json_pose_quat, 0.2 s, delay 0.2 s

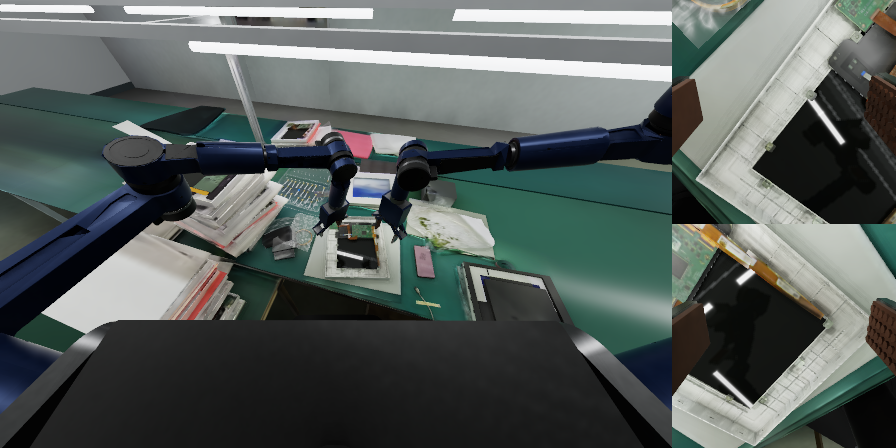R 426 -178 155, 2 -1 -100, -79 -61 -2, 73. L 456 29 145, 22 14 -97, 61 -79 2, 74. Base. Camera 21 -1 721, 63 1 -78, 0 -100 -1
{"right": {"position": [0.426, -0.178, 0.155], "rotation": [0.003, -0.897, 0.441, -0.012], "gripper": 0.073}, "left": {"position": [0.456, 0.029, 0.145], "rotation": [0.032, -0.939, -0.319, -0.125], "gripper": 0.074}, "base": [0.000, 0.000, 0.000]}

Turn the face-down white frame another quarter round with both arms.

{"right": {"position": [0.380, -0.170, 0.184], "rotation": [0.005, -0.827, 0.563, -0.013], "gripper": 0.075}, "left": {"position": [0.498, 0.035, 0.174], "rotation": [0.018, -0.975, -0.182, -0.130], "gripper": 0.075}}
